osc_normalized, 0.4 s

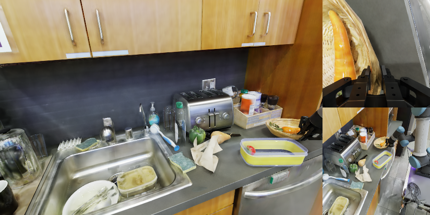R 448 -184 50, 44 -8 -89, -84 30 -45, 13. Camera 51 652 485, 89 -29 -35, -34 -94 -6

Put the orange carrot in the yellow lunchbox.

[-0.009, 0.009, -0.009, 0.004, 0.004, 0.000, 0.06]
